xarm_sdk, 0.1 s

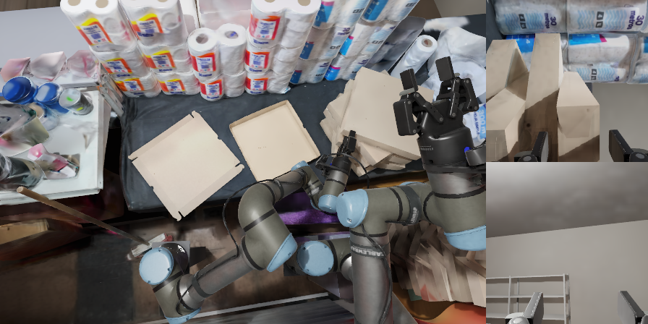R 334 -325 833, 88 30 37, 33 -95 -2, 68. L 463 -475 211, 92 -39 -1, 1 0 100, 58. Camera 67 0 1205, 29 -4 -96, -4 -100 3
right.set_servo_cartesian([334.4, -325.4, 832.5, -3.0, -68.4, -158.2])
right.set_gripper_position(662)
left.set_servo_cartesian([462.8, -474.9, 211.2, 90.3, 0.2, 66.9])
left.set_gripper_position(565)

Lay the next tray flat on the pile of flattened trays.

right.set_servo_cartesian([334.2, -325.5, 832.8, -3.1, -68.4, -158.1])
right.set_gripper_position(663)
left.set_servo_cartesian([475.2, -479.8, 210.4, 90.4, 0.0, 66.9])
left.set_gripper_position(568)
